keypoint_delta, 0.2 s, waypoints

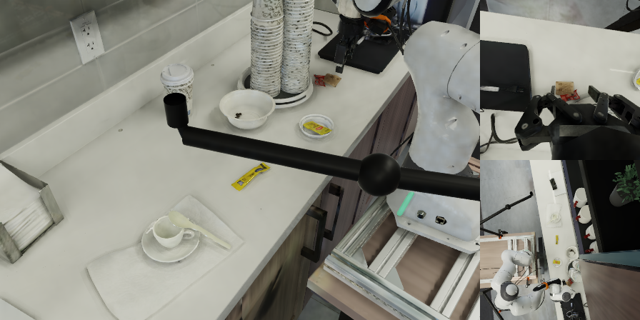R 305 658 1138, 0 100 2, -47 2 -88, 82. Camera 729, -1 68 74, 100 2 0

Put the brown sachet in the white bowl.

R488511514505503495495499491
